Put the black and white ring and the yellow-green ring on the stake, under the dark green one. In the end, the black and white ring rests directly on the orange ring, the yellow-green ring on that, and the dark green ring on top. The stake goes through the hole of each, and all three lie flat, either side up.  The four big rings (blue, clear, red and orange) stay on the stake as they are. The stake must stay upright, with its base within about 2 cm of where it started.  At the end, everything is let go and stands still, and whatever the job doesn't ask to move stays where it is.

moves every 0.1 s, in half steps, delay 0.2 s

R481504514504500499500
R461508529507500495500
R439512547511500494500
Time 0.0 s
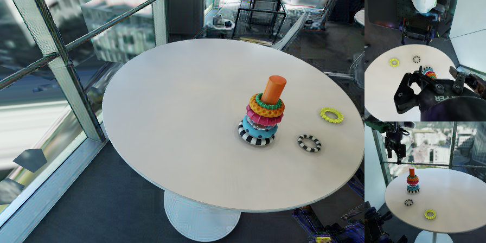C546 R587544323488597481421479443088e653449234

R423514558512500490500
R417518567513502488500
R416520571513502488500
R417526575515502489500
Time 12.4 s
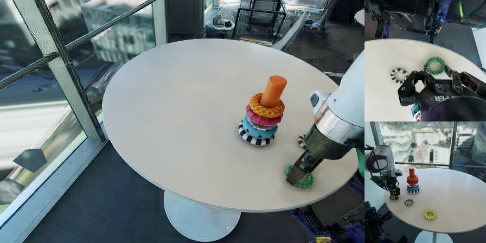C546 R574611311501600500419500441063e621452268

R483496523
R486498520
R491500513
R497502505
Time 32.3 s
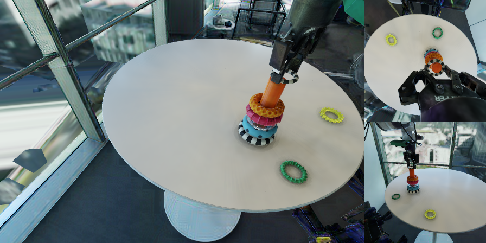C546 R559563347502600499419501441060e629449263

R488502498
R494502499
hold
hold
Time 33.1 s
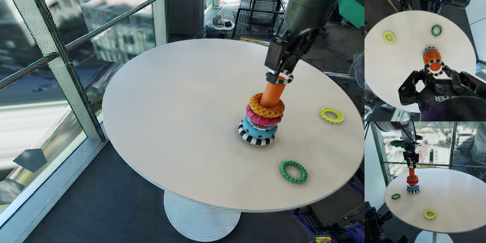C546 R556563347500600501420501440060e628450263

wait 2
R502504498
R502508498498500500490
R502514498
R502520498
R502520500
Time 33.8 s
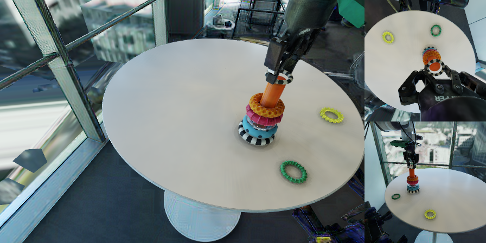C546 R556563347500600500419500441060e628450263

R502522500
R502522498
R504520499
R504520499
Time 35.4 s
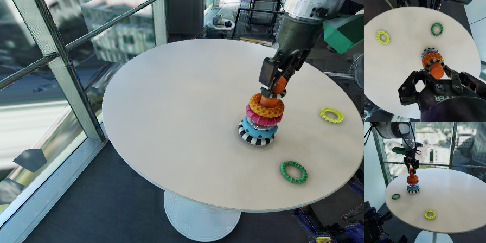C546 R556573347500600499419500441060e625451267

R504520499
R504518499
R504520499
R504522499
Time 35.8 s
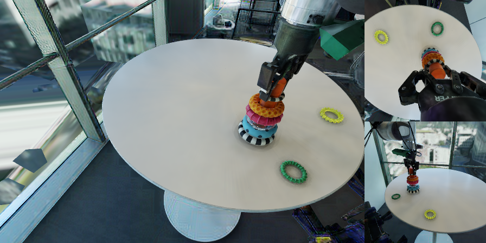C546 R556576347500600499419499441060e624451268

R504520499
R504520499
R504520499
R504518499
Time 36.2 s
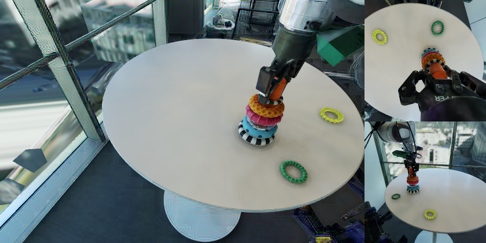C546 R556578347500600499419499441060e624452269

R505514497
R505510497
R505506497
R504504499
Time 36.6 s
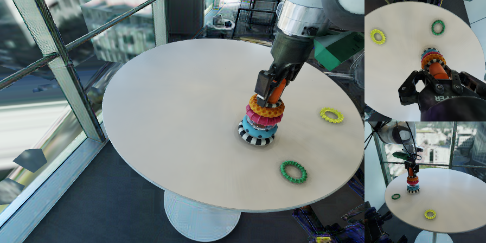C546 R556580347500600499419499441060e623452270

R504502499
R504502499
R504502499
R504500499
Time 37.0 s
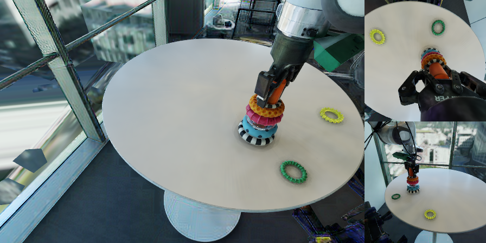C546 R556581346500600499419499441060e623452270

hold
hold
hold
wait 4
R502496500500500500528
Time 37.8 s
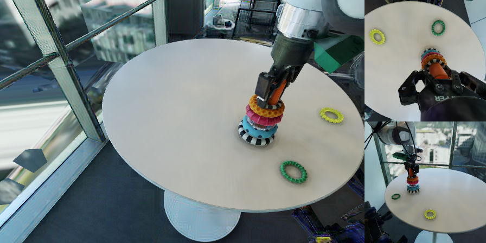C546 R556581346500600499419499441060e623452270

R502494500500500500528
R502470500500500500528
R502448500500500500519
R502408498500500500511
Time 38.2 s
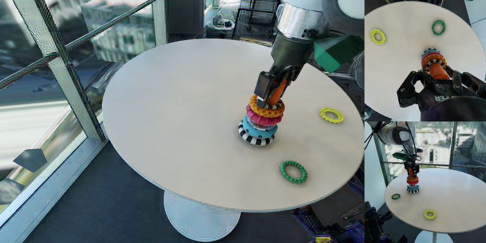C546 R556581347500600500420500441077e624452269

R503376496
R520372502
R537382508
R563428513
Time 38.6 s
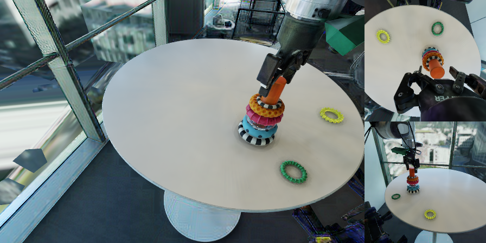C546 R556567347499600502419500441088e628450264

R580468518495498497500
R590502520495498497500
R594524517495498497500
R593532515494496499500
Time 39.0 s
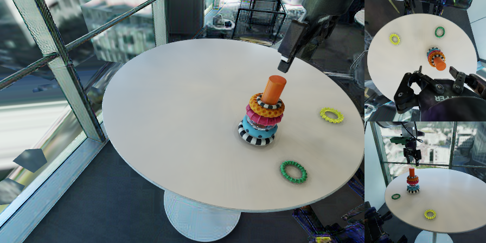C546 R565558350499600502419501442088e633448259

R589534516
R586532520
R583534521
R581534523
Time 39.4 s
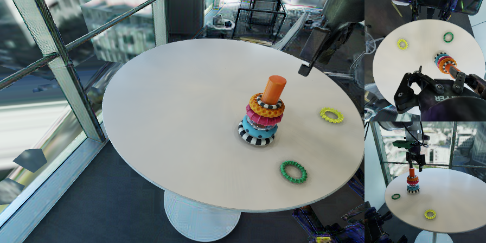C546 R581564353501600499419500441088e635448259

R581536523
R581538523
R581542525
R579546524
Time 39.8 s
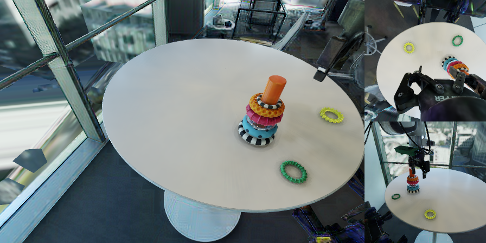C546 R594569356500600499419500441088e637448260

R578552528
R576558530
R573562531
R569568531
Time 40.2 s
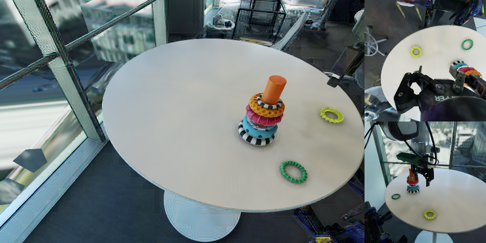C546 R604574358500600500419499441088e638448261

R565572530
R559578529
R556584528
R546590526
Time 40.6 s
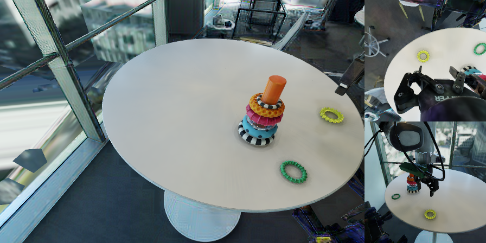C546 R617584361501600500420501441088e637450268

R538592524
R522572521
R512568519
R507562518
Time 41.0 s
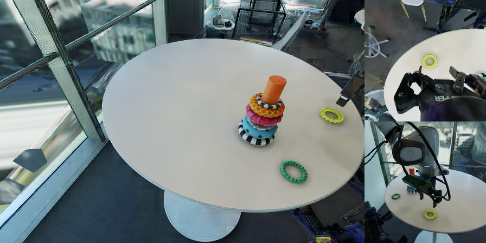C546 R624595363501600500420501440088e635452275

R502558519
R502550519
R498546518
R496540518
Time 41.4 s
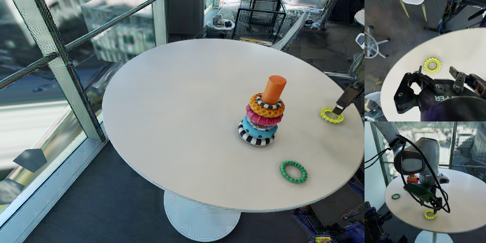C546 R626604363501600500420501440088e633455281

R492534519
R492532519
R492530521
R494530521
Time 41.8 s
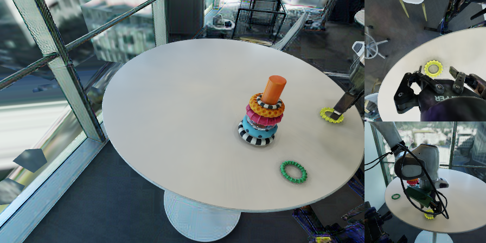C546 R626607363501600500420501440088e632456285

R494530521
R494524521
R494518521
R492514521
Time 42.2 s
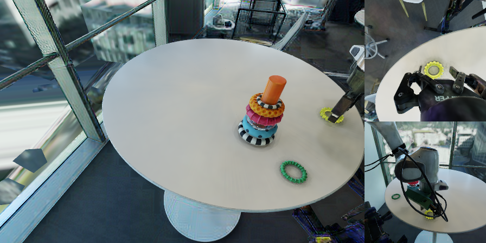C546 R626610363501600500420501440088e631458287

R492510521
R494510517
R498508512
R499506506
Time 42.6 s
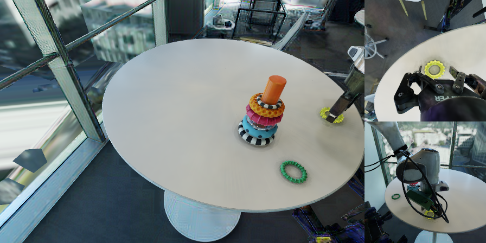C546 R626611364500600500420500440088e631459288

hold
hold
R499496496
R499496496
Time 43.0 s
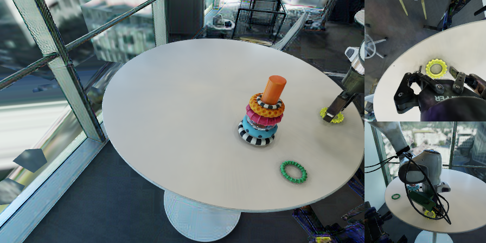C546 R625613366500600500420500440088e631460290

R499496496
R499496496
R499496496
R499496496
R499496496
R499496496
R499496496
R499496496
R499496496
R501498494
R501498494
R501500494
R501500496
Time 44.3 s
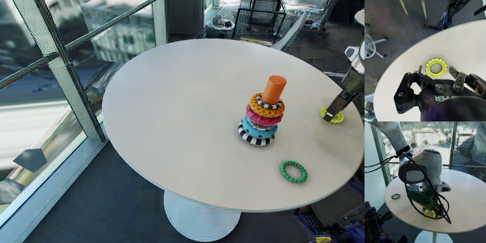C546 R625612366500600500420500440088e631460290

hold
hold
hold
hold
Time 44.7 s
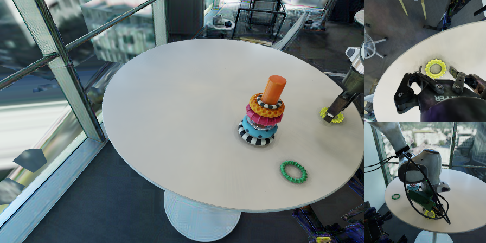C546 R625612365500600500420499440088e631460290

R500500500500500498460
R500498500500500498460
R500498500500500498462
R500500500500500498472
R502500500500500498481
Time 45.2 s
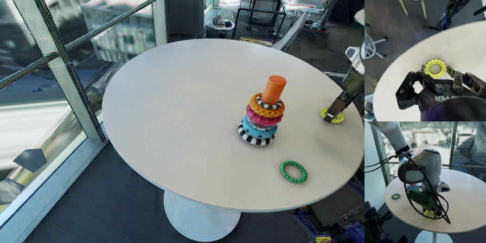C546 R625612365500600500420499440071e631460290

R504502499500502498483
R504500501500502498483
R504500501500502500483
hold
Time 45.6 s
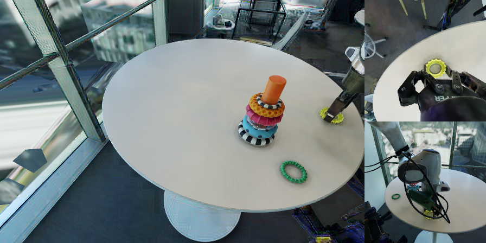C546 R625612365500600500420500440064e630459289

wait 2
R502476500
R502450500
R484412497
R465382491
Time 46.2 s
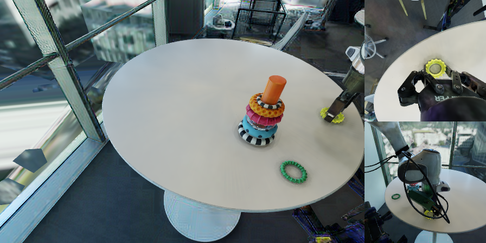C546 R625611365500600500420500441064e631459288

R431368480
R406366470
R397384465
R399402463
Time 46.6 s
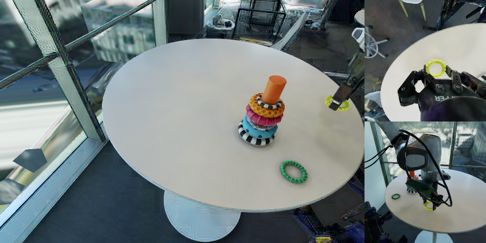C546 R618594365500600499419500441064e634453277

R409422465
R419436469
R422444474
R421446478
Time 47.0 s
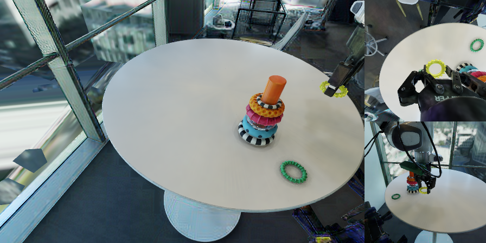C546 R604580359500600500419500441064e636449266

R418444481
R415442485
R413442486
R413444488
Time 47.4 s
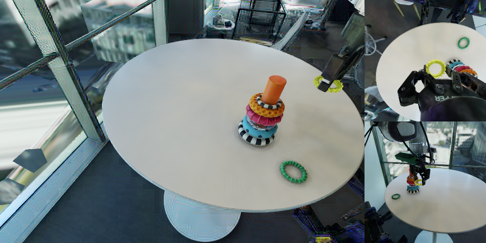C546 R593573355500600500419499441064e637448260

R411446488
R409446487
R409448487
R407448485
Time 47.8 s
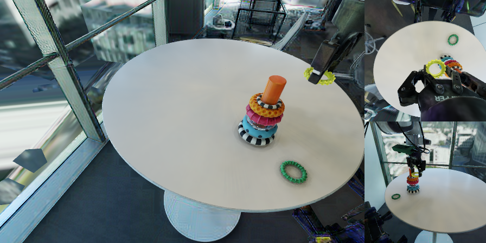C546 R582565352500600500419500441064e636448258

R405452485
R405458485
R426470491
R430490492
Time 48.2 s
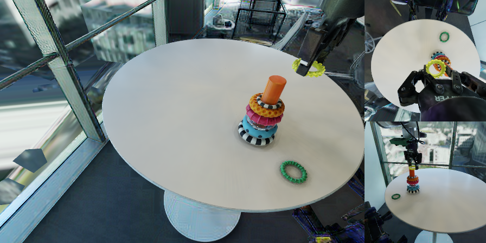C546 R570557348500600501419500441064e635448257

R436506495
R435516497
R443518500
R452524504
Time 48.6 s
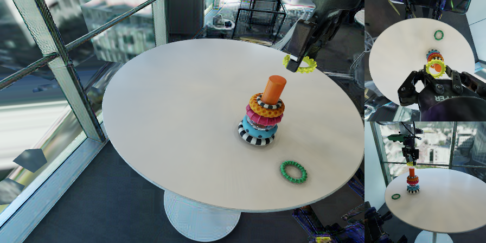C546 R563555346500600501419500441064e634448257

R463526509
R469528510
R469528512
R469528512
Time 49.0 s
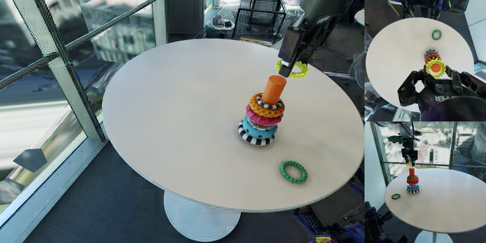C546 R561558345501600500419501441064e632448259

R469528512
R469530512
R469524510
R469520510
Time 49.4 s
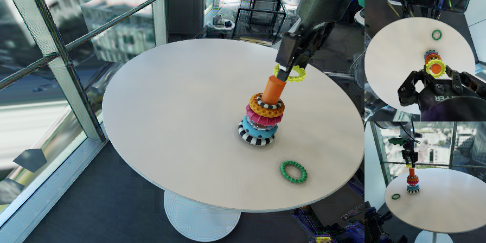C546 R560560345501600499419501441064e631449260

R472514508
R472512508
R472510508
R472510508
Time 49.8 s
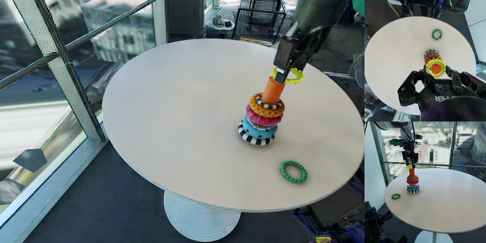C546 R560562345501600499419501441064e630449261

R476510507
R482508507
R489504506
R495500505
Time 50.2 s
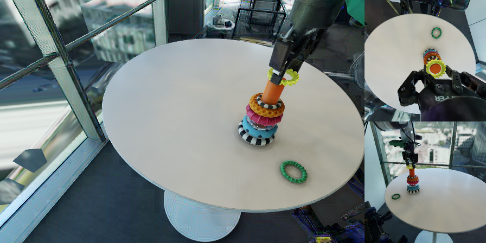C546 R557563346500600500420500440064e629449262

R498496502
hold
R503496496
R503498496
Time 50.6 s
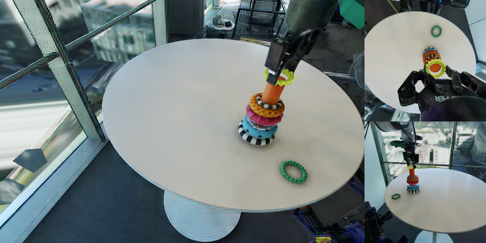C546 R556563347500600500420500440064e628449263

R503498495
R505498497
R505498497
R505498497
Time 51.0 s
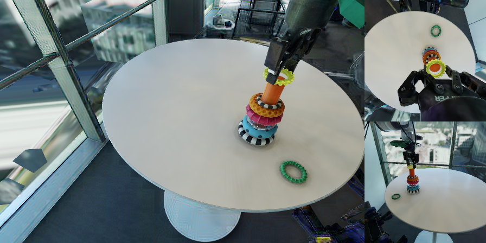C546 R556563347500600500419500441064e628449263

R505498497
R505498497
R505498497
R503498496
R503500495
R503498495
R503498496
R503500496
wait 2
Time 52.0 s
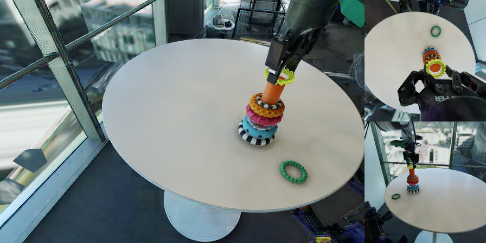C546 R557563346500600500419500441064e629449263

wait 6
R498504502
R498508502
R498514502
R497518504
R495518505
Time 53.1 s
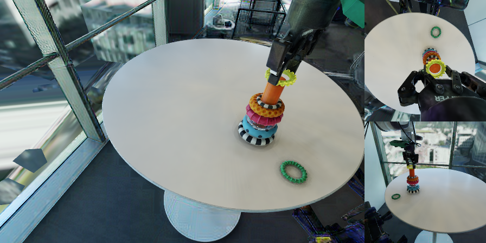C546 R557563346500600499420500441064e629449262

R494522507
R492526509
R492526509
R492530509
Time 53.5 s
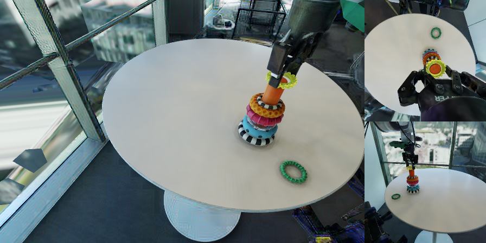C546 R558565345500600499420500441064e629449262

R492530511
R490528510
R490530510
R490530510
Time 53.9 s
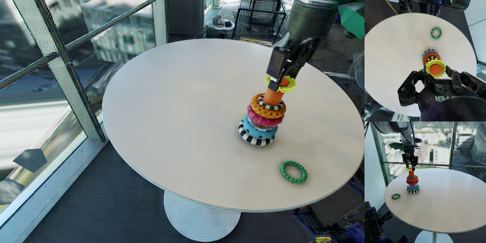C546 R558567345500600499420500441064e628449263

R492528511
R492530511
R492530511
R492528511
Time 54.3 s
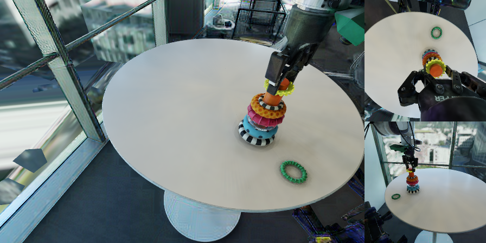C546 R558569345500600499420500440064e628450264

R492530511
R492530511
R492528511
R492530511
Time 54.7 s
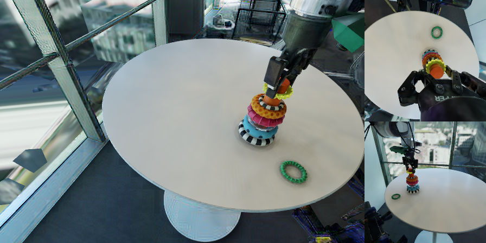C546 R558572344500600499420500441064e627450264

R491530513
R489528512
R491530513
R492530511
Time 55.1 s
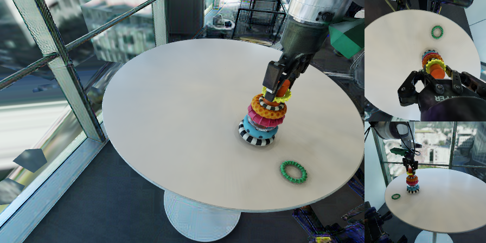C546 R558574344500600499420500441064e626451266

R492530511
R492524511
R492518511
R492514511
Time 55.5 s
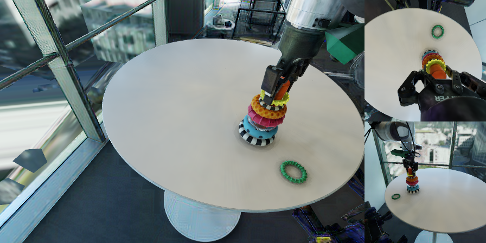C546 R558577344500600499420499441064e625451267

R492512511
R492512511
R492512509
R494510507
